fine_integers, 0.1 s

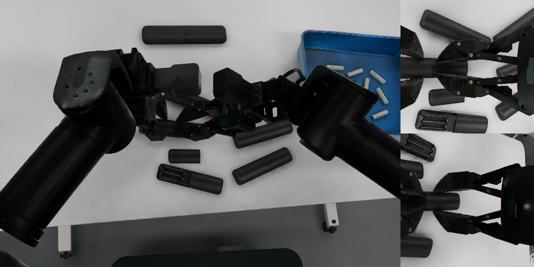R 456 120 37, 6 70 -71, 100 -8 0, 15. L 459 159 32, -5 -37 -93, -100 8 2, 30. Camera 161 220 872, 31 -16 -94, -6 -99 14
45616,12000,3685,-18460,-17057,-7557,1474,45931,15904,3210,19259,-20743,3507,3038

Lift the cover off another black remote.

45419,10899,2067,-18804,-17186,-7258,1396,46242,15065,5082,18963,-20884,3774,2416
